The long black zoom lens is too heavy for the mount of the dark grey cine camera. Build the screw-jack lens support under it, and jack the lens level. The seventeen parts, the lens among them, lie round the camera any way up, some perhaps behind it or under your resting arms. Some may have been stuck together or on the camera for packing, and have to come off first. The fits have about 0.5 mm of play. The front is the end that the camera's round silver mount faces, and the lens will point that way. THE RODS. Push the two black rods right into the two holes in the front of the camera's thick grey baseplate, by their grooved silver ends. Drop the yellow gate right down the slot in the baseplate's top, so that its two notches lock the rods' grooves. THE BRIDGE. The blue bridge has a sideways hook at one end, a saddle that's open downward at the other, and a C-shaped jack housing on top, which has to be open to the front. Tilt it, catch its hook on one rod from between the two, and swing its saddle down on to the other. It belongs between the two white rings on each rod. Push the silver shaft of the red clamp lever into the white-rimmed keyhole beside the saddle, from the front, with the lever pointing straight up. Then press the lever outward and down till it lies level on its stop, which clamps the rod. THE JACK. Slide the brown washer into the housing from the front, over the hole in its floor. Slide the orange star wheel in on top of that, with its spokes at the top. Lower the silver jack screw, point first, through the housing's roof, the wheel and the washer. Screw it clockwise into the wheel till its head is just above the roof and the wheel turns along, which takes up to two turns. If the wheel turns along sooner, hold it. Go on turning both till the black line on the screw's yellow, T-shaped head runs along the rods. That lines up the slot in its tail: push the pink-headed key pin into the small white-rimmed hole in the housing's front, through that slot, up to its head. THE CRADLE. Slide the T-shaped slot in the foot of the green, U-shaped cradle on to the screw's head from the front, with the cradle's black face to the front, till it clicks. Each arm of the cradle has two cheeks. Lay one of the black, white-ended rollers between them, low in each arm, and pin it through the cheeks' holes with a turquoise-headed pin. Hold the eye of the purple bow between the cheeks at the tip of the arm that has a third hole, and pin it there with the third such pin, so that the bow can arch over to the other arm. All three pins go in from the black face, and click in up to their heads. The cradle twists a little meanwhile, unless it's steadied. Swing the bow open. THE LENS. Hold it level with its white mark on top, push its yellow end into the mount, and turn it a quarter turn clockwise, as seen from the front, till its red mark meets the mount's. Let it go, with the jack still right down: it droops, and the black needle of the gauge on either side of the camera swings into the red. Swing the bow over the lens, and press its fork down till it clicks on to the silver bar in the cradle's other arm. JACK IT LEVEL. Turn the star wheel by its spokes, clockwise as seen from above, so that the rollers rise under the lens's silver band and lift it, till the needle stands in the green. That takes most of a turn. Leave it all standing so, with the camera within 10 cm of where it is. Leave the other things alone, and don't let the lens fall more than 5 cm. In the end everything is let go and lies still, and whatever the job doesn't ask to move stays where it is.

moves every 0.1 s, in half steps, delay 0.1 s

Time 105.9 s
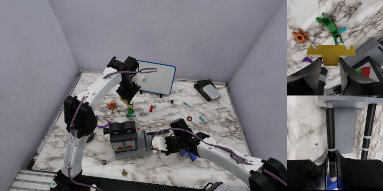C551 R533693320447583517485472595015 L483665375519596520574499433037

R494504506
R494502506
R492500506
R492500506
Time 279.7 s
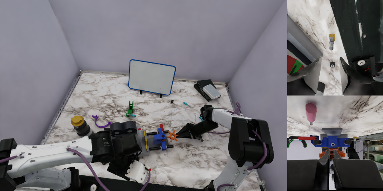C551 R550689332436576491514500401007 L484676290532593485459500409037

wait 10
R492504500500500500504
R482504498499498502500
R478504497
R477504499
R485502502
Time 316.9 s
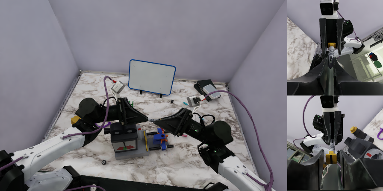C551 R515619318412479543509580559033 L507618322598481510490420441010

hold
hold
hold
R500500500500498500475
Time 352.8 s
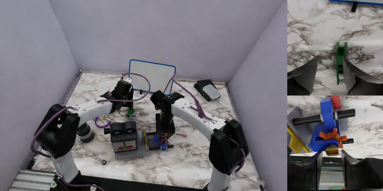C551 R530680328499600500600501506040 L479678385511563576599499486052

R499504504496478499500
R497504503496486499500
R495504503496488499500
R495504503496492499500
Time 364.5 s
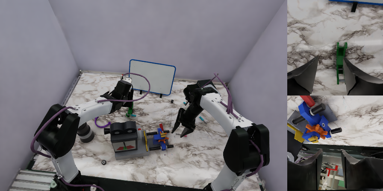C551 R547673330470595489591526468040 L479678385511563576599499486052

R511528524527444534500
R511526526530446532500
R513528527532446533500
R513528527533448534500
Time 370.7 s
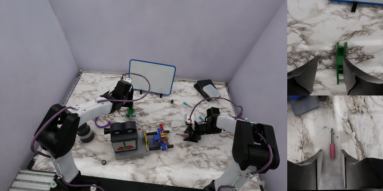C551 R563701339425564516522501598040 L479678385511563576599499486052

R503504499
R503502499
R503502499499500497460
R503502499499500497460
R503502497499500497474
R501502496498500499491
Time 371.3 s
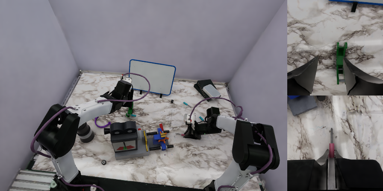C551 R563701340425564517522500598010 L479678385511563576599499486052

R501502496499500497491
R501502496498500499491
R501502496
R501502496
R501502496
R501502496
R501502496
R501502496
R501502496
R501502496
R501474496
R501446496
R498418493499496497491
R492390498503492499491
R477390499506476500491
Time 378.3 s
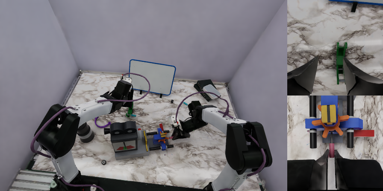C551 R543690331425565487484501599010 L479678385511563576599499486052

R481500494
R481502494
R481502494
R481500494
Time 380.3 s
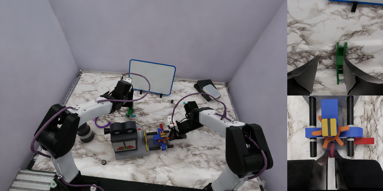C551 R539690330424564488485500599010 L479678385511563576599499486052

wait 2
R489496495496498505491
R480492492495496509491
R477492493497496510491
R475490494496498511491
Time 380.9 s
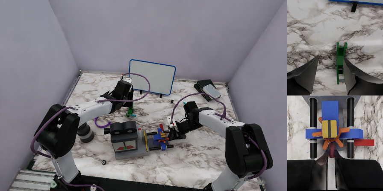C551 R538690330424564488484500599010 L479678385511563576599499486052

R471488493495498515491
R473488492495498515491
R479490493496498511491
R485492495497498510491
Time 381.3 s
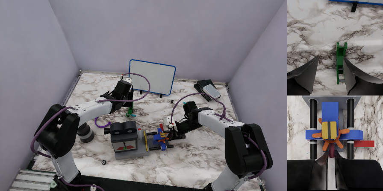C551 R537690330424564488484500599010 L479678385511563576599499486052

R490496497498498506491
R496498499499500504491
R496498499
R496498499
R496498499
R496498499
R496498499
R496498499
R496498499
R496498499
R496498499
R496498499499500502514 L522522505
R496498499499500502514 L543542511
R496498499499500502513 L560560517
R530500505500500494500 L550552516
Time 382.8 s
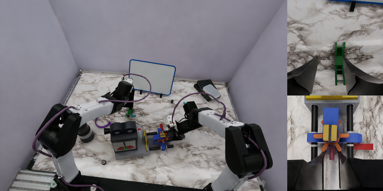C551 R536689330421560487484501599023 L483682385512565575599500484052

R554492509500500494500 L528524517
R570470518500502487519 L510494520506494495500
R582454526498504480518 L507482523508494494500
R567468519498502474513 L504484520508494496500
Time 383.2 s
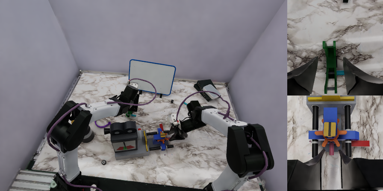C551 R540683333418557490486498599041 L487687384513566574599500483052

R553488519489506463500 L503488518506494495500
R544512520480514450500 L502492515505496497500
R542522538479524439500 L501498511
R545528550480532431500 L498504506
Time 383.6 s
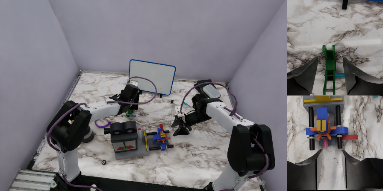C551 R542677338421561492491502600041 L488684386513563576599499485052

R550534553480540429500 L497508501
R556536564485546426500 L496508499
R558534570491550428500 L498504499
R558532575497554430500
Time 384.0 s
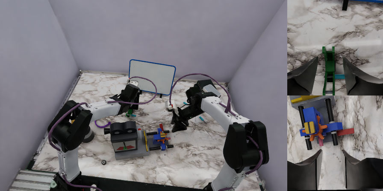C551 R542678342433574494506514599041 L488685386512563576599499485052

R557528579502558434500
R558524581507560437500
R559520588510562440500
R558516589514564443500
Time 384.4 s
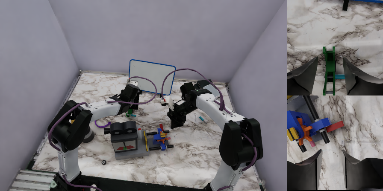C551 R543680349447585503529515595041 L487685387512563576599499485052

R557514591517566447500
R557512591520568450500
R557508593523570453500
R556504595527572454500
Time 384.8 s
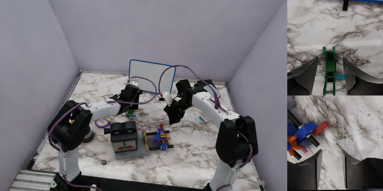C551 R544682355460591514552509585041 L487685387512563576599499485052

R556500597530572457500
R556498597533572460500
R555494599536574465500
R555492599537574468500
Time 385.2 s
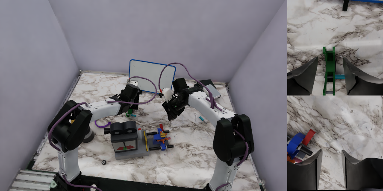C551 R544683362473592527572500570041 L487685387512563576599499485052

R554490601541574471500
R552486600542574473500
R550484600545574476500
R551482598546576479500
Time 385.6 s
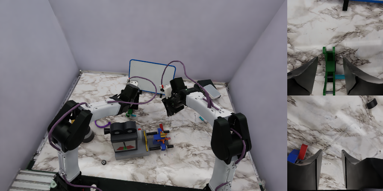C551 R545684369484590540587494550041 L487685387512563576599499485052

R554480596548576481500
R555482593547576483500
R556486589547576485500
R557488585546576487500
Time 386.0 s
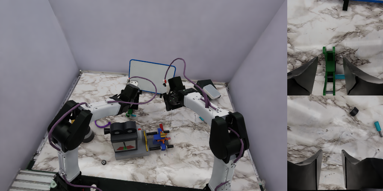C551 R545683378493584554596491526041 L487685387512564576599499485052

R556488581547576490500
R557490579547576492500
R560488575549576492500
R560486575548576494500
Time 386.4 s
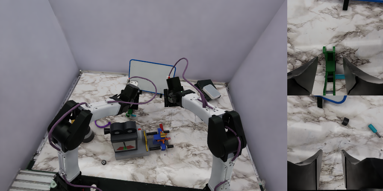C551 R545683385502576564600495502041 L487685386512564576599499485052

R559494565544568493500
R558500556538558491500
R559504546533550487500
R556504541530546484500
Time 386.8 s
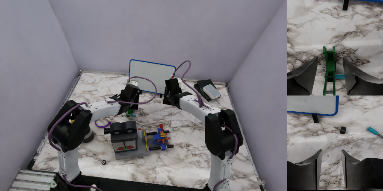C551 R545685390509570571599502486041 L487685386512564576599499485052

R558502537528544484500
R556500536528542484500
R557502533526542483500
R557498531524540482500
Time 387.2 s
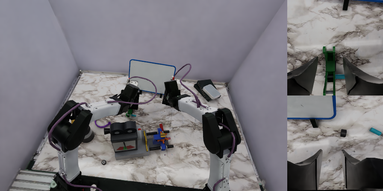C551 R545688392512567573598505480041 L487685386512564576599499485052

R557494526522536482500
R557490524519534481500
R556486522519532479500
R556484522517532478500
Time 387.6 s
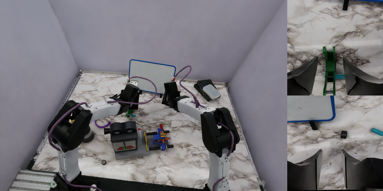C551 R545689393512566574597506478041 L487685386512564576599499485052

R556486522517532478500
R555488517515530479500
R552486514513528479500
R548484509510524480500
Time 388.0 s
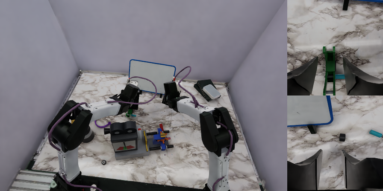C551 R547689395517563576596505474041 L487685386512564576599499485052

R542484505509522484500
R537488501507518485500
R532490499504514489500
R526494498501512490500
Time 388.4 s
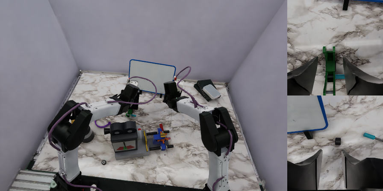C551 R550688396524559577595502468041 L487685386512564576599499485052

R518496497500508492500
R511498497499504496500
R508500496
hold
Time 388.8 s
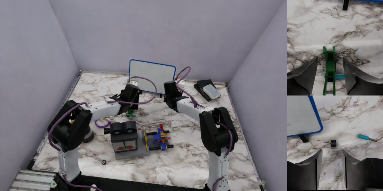C551 R552687396529558576594500465041 L487685386512564576599499485052

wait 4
R499502497
hold
hold
R496498499
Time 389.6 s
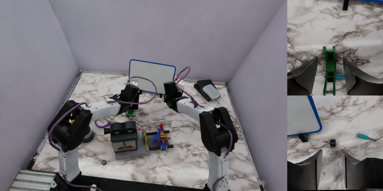C551 R552688396529558576594499465041 L487685386512564576599499485052

R496498499
R496498501 L500518508
R497496501 L499534516502498501500
R497496501 L498538518
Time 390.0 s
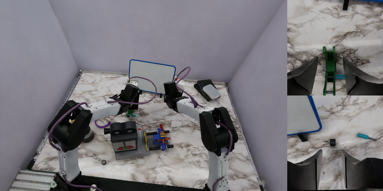C551 R552688396529559576594499465041 L487687387512564576599499485052

R497496501 L500536521
R497496501 L500524521505500497500
R499496502 L502516521508500496500
R501496503 L502514520506500495500
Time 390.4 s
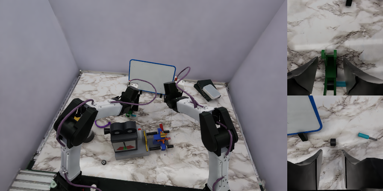C551 R552688396528559576594499466041 L487693389511565575599500486052

R501496503 L503516516
R499496502 L504516514
R499496502 L504514514
R499496502 L503514516
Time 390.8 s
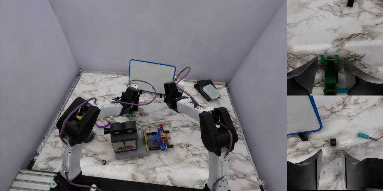C551 R552688396528559576594499466041 L487696390511565575599499486052

R499496502 L503508516
R499496502 L504502514
R499496502 L505494512507500498500
R499496502 L505490510507502498500
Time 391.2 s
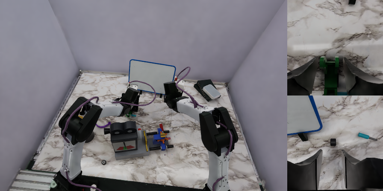C551 R552688396528559576594499466041 L487698391511565575599499487052

R499496502 L503492509506502500500
R499496502 L502494507
R499496502 L501496504
hold
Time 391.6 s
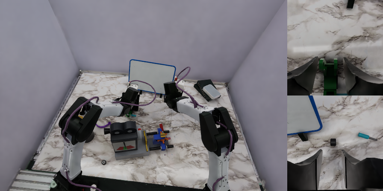C551 R552688396528559576594499466041 L488697392512563577599499486052

hold
hold
hold
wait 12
L498502499498498499461
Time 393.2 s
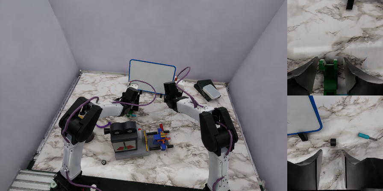C551 R552688396528559576594499466041 L488697392512563577599499485052

L498502499498498499461
L498502499498498499471
L500502500498500499490
L501502498500500500489
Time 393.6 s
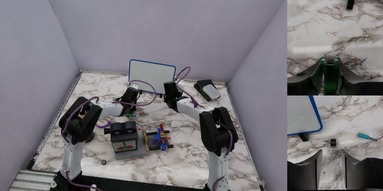C551 R552688396528559576594500466041 L488697392512563577599499486026

L500502500500500500489
L500500500
L501502498
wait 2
R503516509
R505530516
R505536518
R504546520
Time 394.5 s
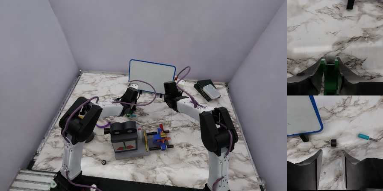C551 R552687397528558577594501466041 L488697392512563577599499486026

R507560519
R507564517496500499500
R506558514
R503550516
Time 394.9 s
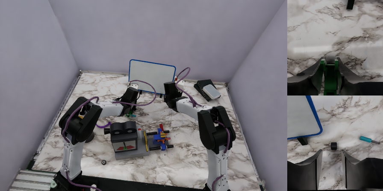C551 R553691398529558576594500465041 L488697392512563577599499486026

R502546515
R501546517
R502552513
R503550511
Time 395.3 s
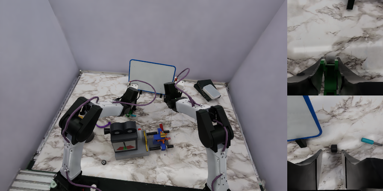C551 R553693400529557577593501464041 L488697392512563577599499486026

R502546507
R500538506
R500536506
R499536504
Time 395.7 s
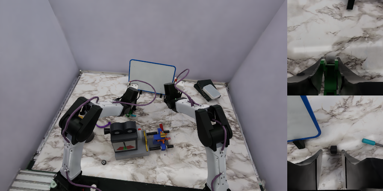C551 R553694401529557577593501464041 L487697392512563577599499486026

R499536504
R502536501
R500524500
R500508500
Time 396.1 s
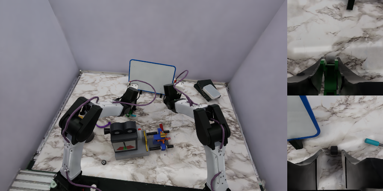C551 R553699401528559576594500465041 L488697392512563577599499486026

hold
R500496500
hold
hold
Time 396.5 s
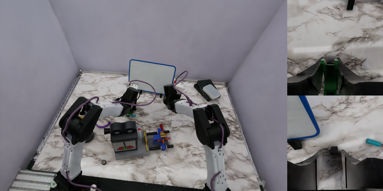C551 R553699401528558576594500465041 L488697392512562577599499486026

hold
R501498498500502500465
R501498498500502500465
R501498498500502500476
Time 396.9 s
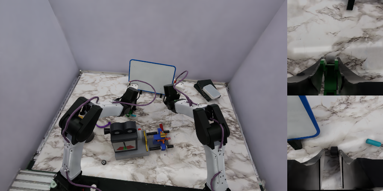C551 R553699401528558576594500465015 L488697392512562577599499486026

R501498498500500500492
R501498498500500500492
R501498498500500500492
hold
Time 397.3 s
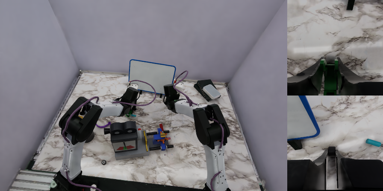C551 R553699401528558576594500465015 L488697392512562577599499486026

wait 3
R504472495 L498472499
R504446493 L500442500
R519428481496500499490 L503408503498498499490
R532410472496498501490 L510374509
R547414462495496503490 L519344521504498495490
R540442466493496502490 L520358523509498492490
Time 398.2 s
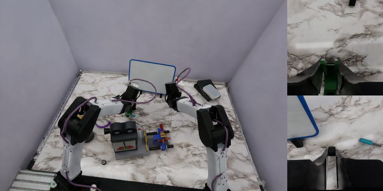C551 R556688399528558576594501465015 L487691392509567574599502487026

R546474454487492500490 L517362520509498492490
R541496450484490499490 L511378512504498495490
R552504435479488500490 L512370508504496495490
R561492431483488501490 L514356509504496493490
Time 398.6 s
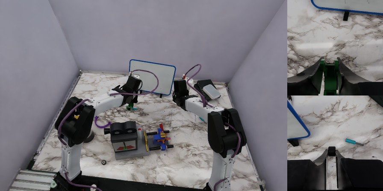C551 R564686393527562574594500466015 L489678394509567574599500488026

R567478433486488504490 L511352504504496495490
R545480449491488503490 L507380498504498495490
R541484450489486503490 L502384488503498497490
R540492446487484502490 L496392480
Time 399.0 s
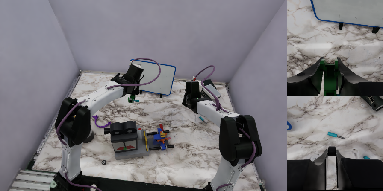C551 R575681386525565572594500467015 L491664396509567574599498489026

R551500430482484503490 L495372475501496498490
R538498445484488503490 L498378485506496495490
R544492447487488502490 L496382478506496495490
R543492444486486504490 L489398467
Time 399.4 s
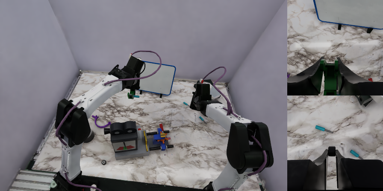C551 R584680379522569569595500470015 L491652394509567574599498490026

R551496430484484503490 L486390458501496498490
R539496443486486504490 L491400470504496495490
R541494444486486504490 L493406462504494495490
R537498442484484503490 L493418454503494497490
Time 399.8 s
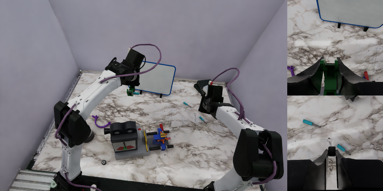C551 R593678372520572567596499472015 L490642391508568572600497492026

R545500430482482505490 L497414442503494497490
R533502441484484505490 L499420456506494494490
R517502459488488505490 L509418446507492492490
R491508476491488503490 L515416438505488489490
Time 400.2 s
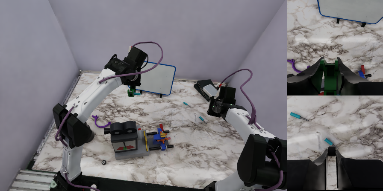C551 R602676365518575563597499474015 L492638384507571570600498493026

R479510485492488504490 L513418445507490490490
R481508488494490505490 L531426441508490488490
R482508490495492503490 L536452440504486489490
R486506491497494503490 L533460443503486490490
